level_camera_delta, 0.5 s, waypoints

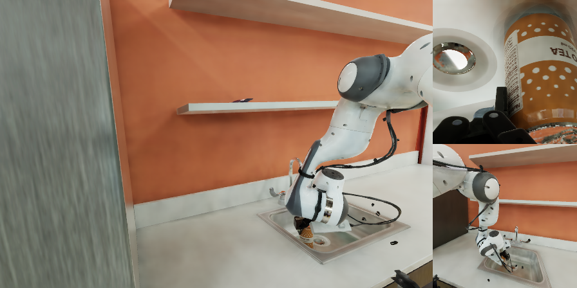R 363 518 833, -4 88 47, -100 0 -8, 58. Camera 590, -1 15 99, 100 4 0

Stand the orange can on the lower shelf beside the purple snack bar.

R501365492499500500460
